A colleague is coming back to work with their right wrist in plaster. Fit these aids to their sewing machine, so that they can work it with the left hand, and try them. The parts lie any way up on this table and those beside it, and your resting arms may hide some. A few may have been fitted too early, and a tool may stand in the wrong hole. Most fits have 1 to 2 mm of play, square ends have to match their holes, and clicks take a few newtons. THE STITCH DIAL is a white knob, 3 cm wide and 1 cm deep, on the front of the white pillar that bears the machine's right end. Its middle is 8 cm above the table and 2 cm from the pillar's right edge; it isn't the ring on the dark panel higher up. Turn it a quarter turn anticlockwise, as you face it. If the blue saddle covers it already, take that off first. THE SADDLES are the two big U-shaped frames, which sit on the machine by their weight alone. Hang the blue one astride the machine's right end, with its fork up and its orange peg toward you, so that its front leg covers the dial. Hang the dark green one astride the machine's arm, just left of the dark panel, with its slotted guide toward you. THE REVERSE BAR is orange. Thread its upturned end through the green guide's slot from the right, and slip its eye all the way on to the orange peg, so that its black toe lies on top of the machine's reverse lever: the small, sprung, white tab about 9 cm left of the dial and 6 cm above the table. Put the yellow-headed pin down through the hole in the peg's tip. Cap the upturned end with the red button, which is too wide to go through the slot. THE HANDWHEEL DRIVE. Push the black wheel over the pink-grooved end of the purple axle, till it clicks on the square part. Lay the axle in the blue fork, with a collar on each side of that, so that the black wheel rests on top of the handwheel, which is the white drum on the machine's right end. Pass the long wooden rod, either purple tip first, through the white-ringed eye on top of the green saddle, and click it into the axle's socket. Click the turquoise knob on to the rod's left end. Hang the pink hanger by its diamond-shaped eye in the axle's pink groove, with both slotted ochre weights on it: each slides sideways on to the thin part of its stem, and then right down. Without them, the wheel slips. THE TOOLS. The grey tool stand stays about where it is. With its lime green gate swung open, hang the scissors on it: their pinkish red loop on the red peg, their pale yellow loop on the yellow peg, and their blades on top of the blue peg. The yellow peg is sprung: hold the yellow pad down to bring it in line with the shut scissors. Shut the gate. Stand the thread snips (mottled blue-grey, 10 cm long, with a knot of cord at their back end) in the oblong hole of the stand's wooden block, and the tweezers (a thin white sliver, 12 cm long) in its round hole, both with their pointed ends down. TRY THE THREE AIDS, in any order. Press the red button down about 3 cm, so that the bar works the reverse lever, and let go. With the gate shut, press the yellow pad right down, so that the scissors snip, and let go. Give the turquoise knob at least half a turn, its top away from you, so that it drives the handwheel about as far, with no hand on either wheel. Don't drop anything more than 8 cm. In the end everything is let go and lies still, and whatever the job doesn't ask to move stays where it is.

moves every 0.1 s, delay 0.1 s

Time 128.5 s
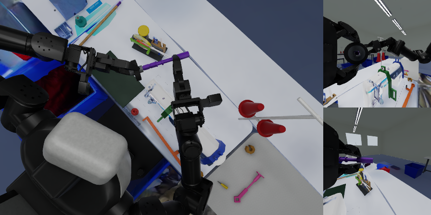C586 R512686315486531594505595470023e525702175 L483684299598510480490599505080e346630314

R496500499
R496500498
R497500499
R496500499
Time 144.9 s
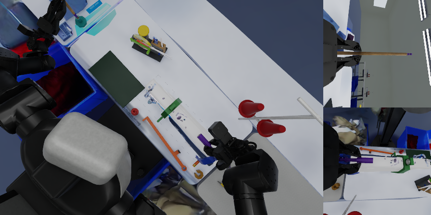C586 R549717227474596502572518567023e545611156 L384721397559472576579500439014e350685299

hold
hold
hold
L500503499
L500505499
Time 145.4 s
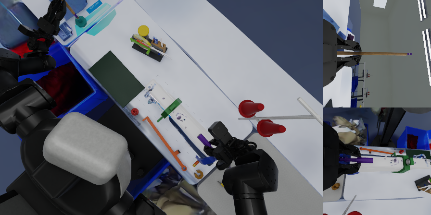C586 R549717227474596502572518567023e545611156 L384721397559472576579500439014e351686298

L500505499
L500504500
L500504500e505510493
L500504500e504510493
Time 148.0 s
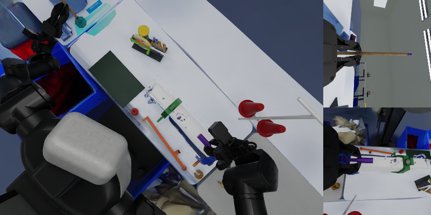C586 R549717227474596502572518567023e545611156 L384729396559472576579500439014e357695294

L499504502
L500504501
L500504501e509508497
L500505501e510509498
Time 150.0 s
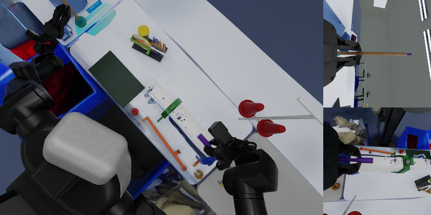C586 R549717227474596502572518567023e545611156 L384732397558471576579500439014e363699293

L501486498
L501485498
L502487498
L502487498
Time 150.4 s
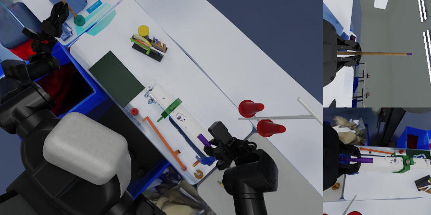C586 R549717227474596502572518567023e545611156 L383727397558472577580499440014e356695293

L501487498e489492497
L501492498e494497497
L496495501
L499498500
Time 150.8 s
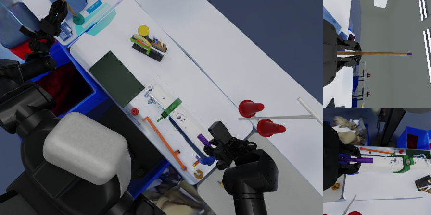C586 R549717227474596502572518567023e545611156 L384724397559472576579500439014e351691292

L500498500
L500498500
L500498500
L500498500
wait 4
L507497493500504503490
L515495487498508507490
L525493477496514512490
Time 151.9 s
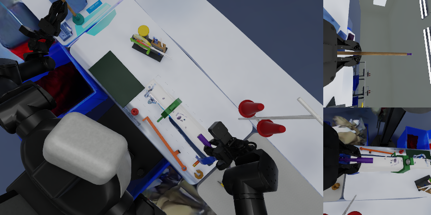C586 R549717227474596502572518567023e545611156 L386722395562473574577502436014e349688293

L533492469494519516490
L536492466493521518490
L537493464493521518490e494432534
L537495463494521519490e521438550
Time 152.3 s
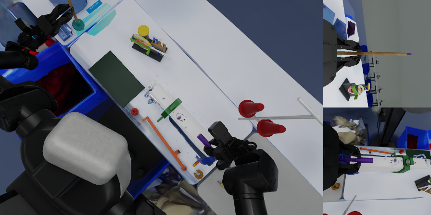C586 R549717227474596502572518567023e545611156 L398718384582494557558512419014e342666303

L535493466495521519490
L534493462496524525490e471445472
L528488463498524529490e451445443
L523485464500524532490e436450422
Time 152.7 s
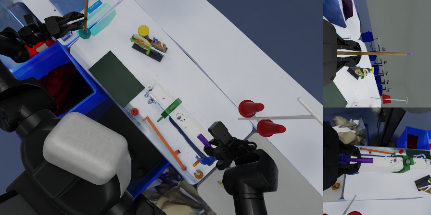C586 R549717227474596502572518567023e545611156 L415719372593511535533513407014e349649316

L519483465502523533490e427460409
L519485462503523534490e425473405
L520487460504523535490e429488410
L524489458505524535490e438503422
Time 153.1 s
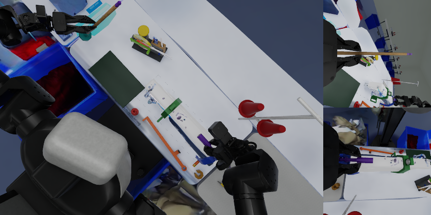C586 R549717227474596502572518567023e545611156 L426717361592537510504516401014e348631315

L529489458506525534490e453515441
L535488460506525534490e471523467
L539485465507525532490e491525494
L541484468508525530490e510524519
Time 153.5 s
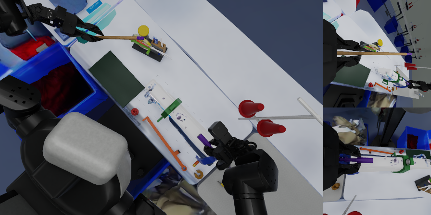C586 R549717227474596502572518567023e545611156 L434720347574566487473511404014e339630304

L543484470507524526490e526524538
L542487470505522522490e540527548
L540491472502520518490
L534495474501517517490
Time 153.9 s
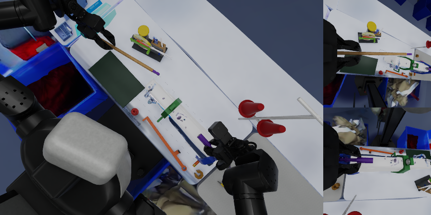C586 R549717227474596502572518567023e545611156 L447717335536589474442500419014e349639316

L533496474501516515490
L532497474501512511490
L530499474500508507490
L522500478500505504490
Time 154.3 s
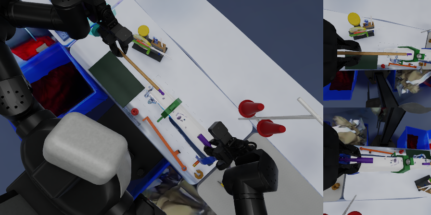C586 R549717227474596502572518567023e545611156 L459716325512595471429487431014e370650330

L516500482
L508500491
L503500497
hold
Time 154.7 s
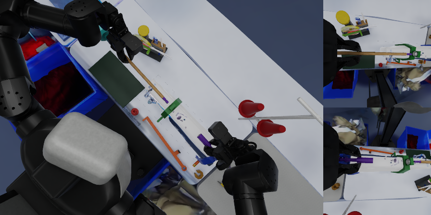C586 R549717227474596502572518567023e545611156 L464716319509595470427486433014e379652333

hold
L503500497499499499490
L505501495
L506501493
L507500491
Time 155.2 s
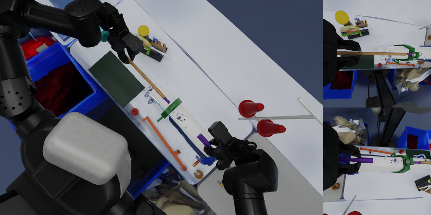C586 R549717227474596502572518567023e545611156 L465716319510595470428486432014e379652333

L508500490
L508500491
L508499491
L508499491
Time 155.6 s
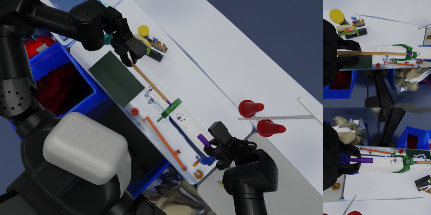C586 R549717227474596502572518567023e545611156 L468717315510595470428486432014e383654334

L509499490
L509499490
L508499491
L508499491
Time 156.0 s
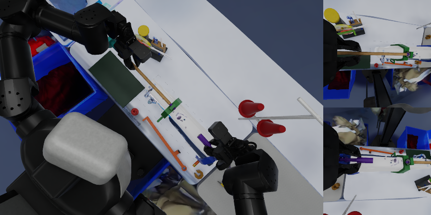C586 R549717227474596502572518567023e545611156 L472717312510595470428486432014e388655335

L508500491
L508500490
L509500489
L511499487
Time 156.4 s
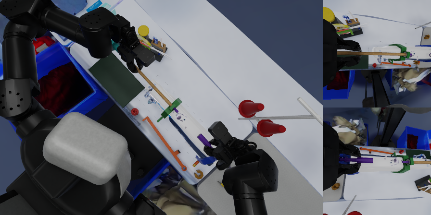C586 R549717227474596502572518567023e545611156 L475717308510595470428486432014e393656335

L516499483
L519499479
L520499477
L520500477
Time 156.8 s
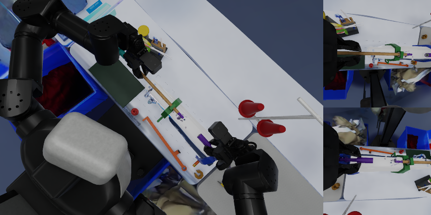C586 R549717227474596502572518567023e545611156 L481717301510595470428486432014e402658335

L519500478
L518499480
L515499483
L513499486
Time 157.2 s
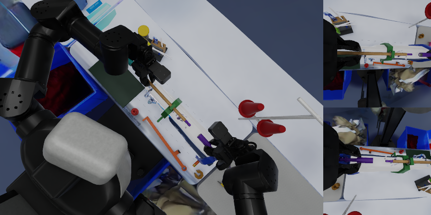C586 R549717227474596502572518567023e545611156 L489717293510595470428486433014e413660333

L512499488
L511499488
L511499490
L511499491
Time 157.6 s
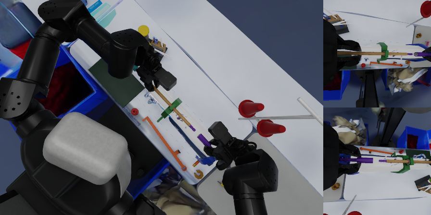C586 R549717227474596502572518567023e545611156 L493717288510595469427486433014e420658332

L506499495
L502499499
hold
hold
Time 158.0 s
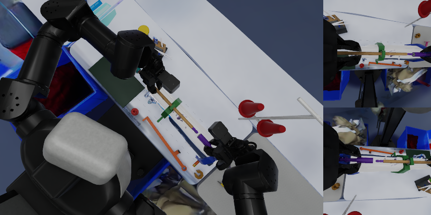C586 R549717227474596502572518567023e545611156 L495717286510595470427486433014e423655332

L501500499
L502499497501501500490
L503499497
L503499497
L503500496
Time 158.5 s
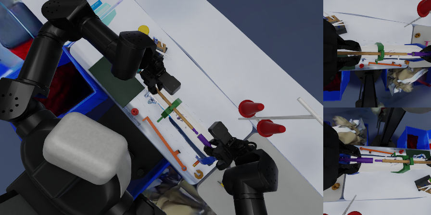C586 R549717227474596502572518567023e545611156 L496716285510595470427487433014e424654331

L503500497
L503500497e506490499
L503500496e506489499
L503499498
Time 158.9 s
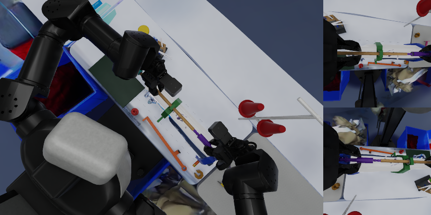C586 R549717227474596502572518567023e545611156 L497717284510595470427487433014e426653331

L503499497
L503500496
L503500496e506489499
L502500498e503489500
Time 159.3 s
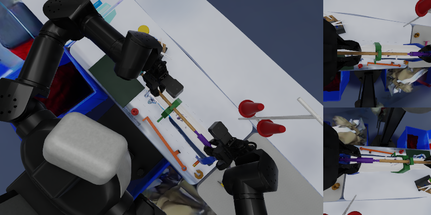C586 R549717227474596502572518567023e545611156 L498717282510595470427487433014e427651331

hold
hold
hold
L502499498
L503500496
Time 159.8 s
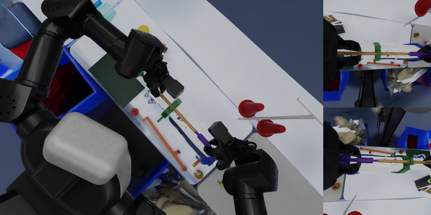C586 R549717227474596502572518567023e545611156 L499717282510595470427487433014e428649331

L504500495
L503500495e506488498
L503500495e505484499
L504499498
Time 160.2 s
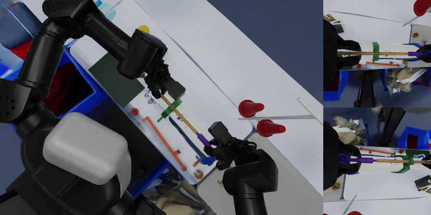C586 R549717227474596502572518567023e545611156 L500717280510595470427487433014e429647330

L503500498
L503500496
L503500495e506486498
L503499495e505482498
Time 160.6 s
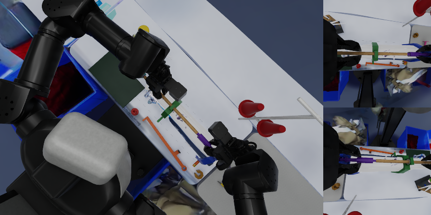C586 R549717227474596502572518567023e545611156 L501717280510595470427487433014e431645330

L503499498
L504500497
L504500495e506488497
L503500495e506484496
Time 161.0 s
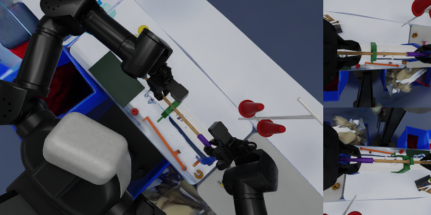C586 R549717227474596502572518567023e545611156 L502716278510595470427487433014e432640330

hold
hold
hold
hold
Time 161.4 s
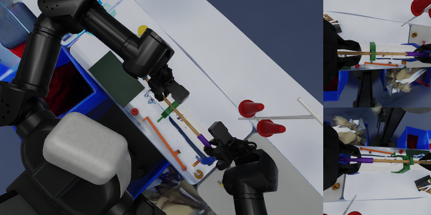C586 R549717227473596502572518567023e545611156 L503716278510595470427487433014e433637329

L502500498
L503500497
L502500497
L501500498e503493498
L501500498e502493498
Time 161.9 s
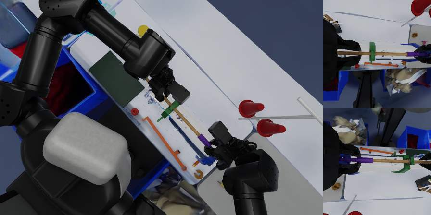C586 R550717227474596502572518567023e545611156 L503717278509595471427487433014e433637329

L501499498
L501499498
L501499498
L501499498
L501499498
L501499498
L501499498
L501499498
L501499498
L501499498
R499500500500500500523 L501499498500500500524
R499500500500500500523 L501499498500500500524
